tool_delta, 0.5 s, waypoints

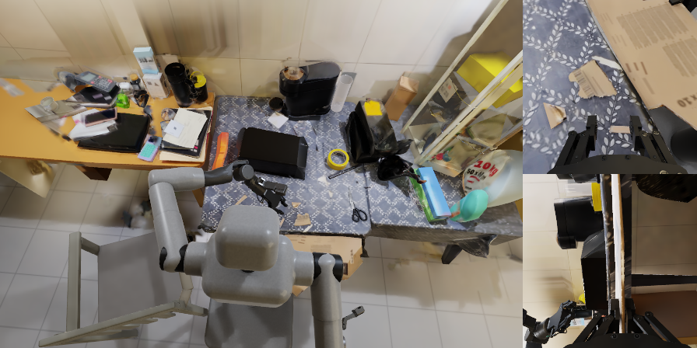R 328 1338 194, 6 3 100, -1 100 -3, 6. L 116 1213 465, 68 65 -34, -44 -2 -90, 34. Camera 1336, 1 88 47, 100 -1 0

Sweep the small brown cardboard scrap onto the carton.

R500500500500500500494 L472471564488517508499
